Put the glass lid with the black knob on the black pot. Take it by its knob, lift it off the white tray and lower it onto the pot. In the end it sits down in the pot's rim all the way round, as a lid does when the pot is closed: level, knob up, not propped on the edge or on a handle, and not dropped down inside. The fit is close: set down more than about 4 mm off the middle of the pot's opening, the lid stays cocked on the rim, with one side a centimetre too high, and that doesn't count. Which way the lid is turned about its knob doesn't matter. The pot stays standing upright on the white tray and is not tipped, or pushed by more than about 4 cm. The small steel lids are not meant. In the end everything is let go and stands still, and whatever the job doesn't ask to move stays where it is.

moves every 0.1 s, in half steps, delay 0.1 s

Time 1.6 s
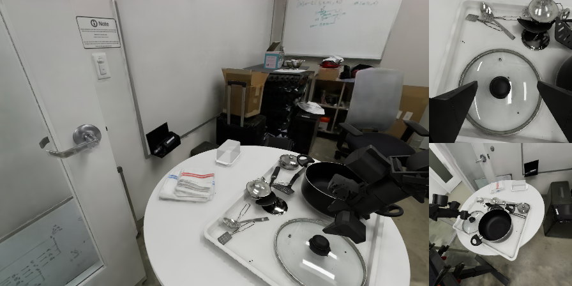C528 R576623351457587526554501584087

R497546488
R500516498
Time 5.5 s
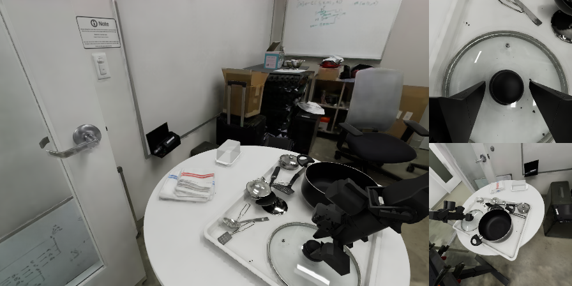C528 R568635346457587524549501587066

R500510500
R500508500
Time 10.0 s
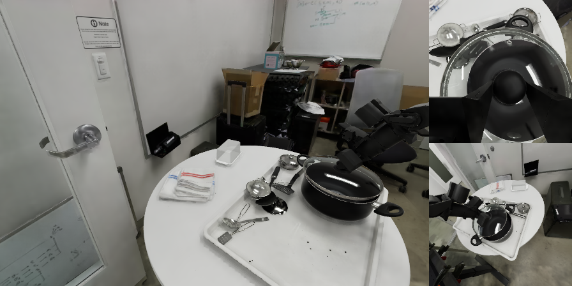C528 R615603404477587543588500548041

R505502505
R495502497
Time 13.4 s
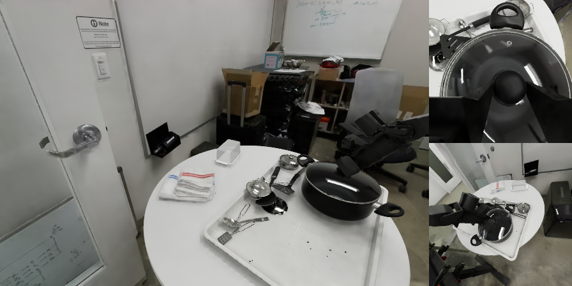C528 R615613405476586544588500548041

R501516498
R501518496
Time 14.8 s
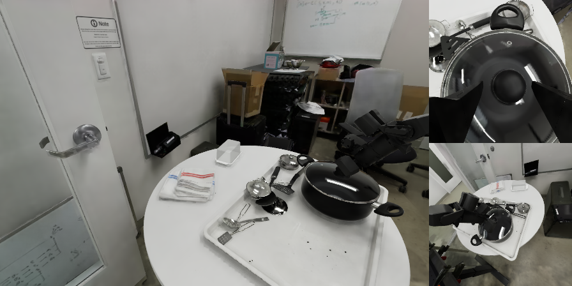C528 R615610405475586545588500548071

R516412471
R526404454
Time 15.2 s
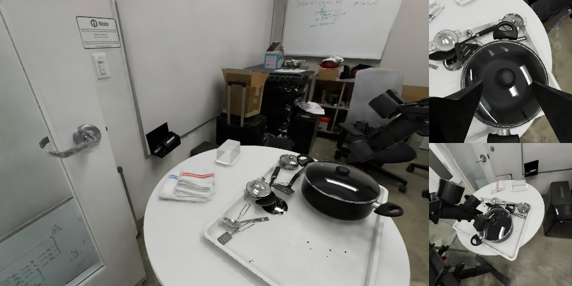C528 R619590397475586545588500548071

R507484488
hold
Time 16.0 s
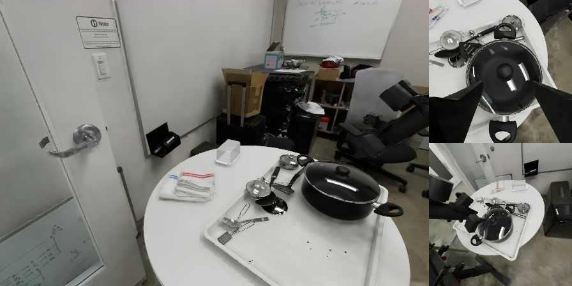C528 R619589396475586545588500548071

hold
hold
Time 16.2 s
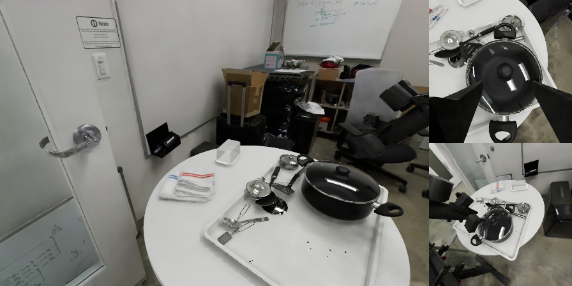C528 R619589396475586545588500548071

hold
hold
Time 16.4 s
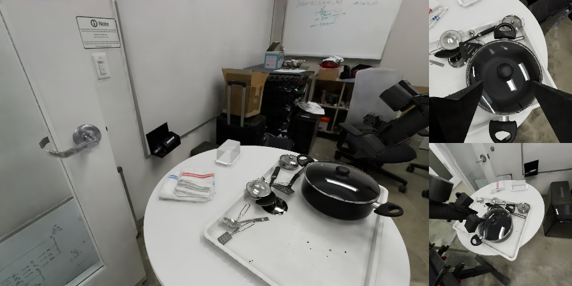C528 R619589396475586545588500548071

hold
hold
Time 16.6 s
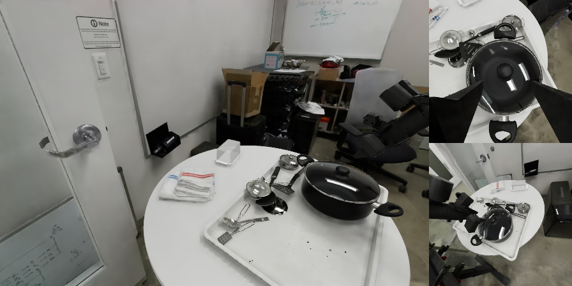C528 R619589396475586545588500548071

done
